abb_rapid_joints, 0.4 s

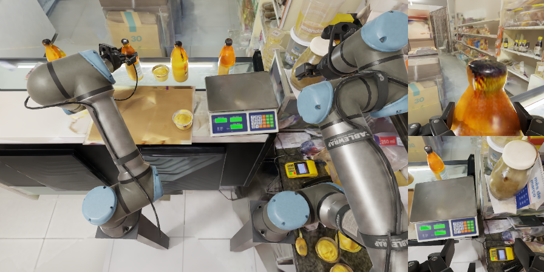R joints -74 -53 -111 -78 82 14, 371 -376 424, 50 -2 -87, -1 -100 2, 88. L joints -60 -137 -98 31 40 19, 803 375 158, 89 -38 -24, -39 -92 0, 85. Camera -170 -32 956, 51 1 -86, 2 -100 1
T_ROB_R: MoveAbsJ [-73.8,-53.4,-111.1,-77.9,82.3,14.1], vmax, fine, tool0;
T_ROB_R: g_MoveTo 87.6;
T_ROB_L: MoveAbsJ [-60.0,-136.9,-98.4,31.4,40.5,18.9], vmax, fine, tool0;
T_ROB_L: g_MoveTo 84.8;

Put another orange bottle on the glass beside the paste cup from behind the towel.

T_ROB_L: MoveAbsJ [-60.3,-134.5,-99.5,31.5,43.8,16.8], vmax, fine, tool0;
T_ROB_L: g_MoveTo 44.5;
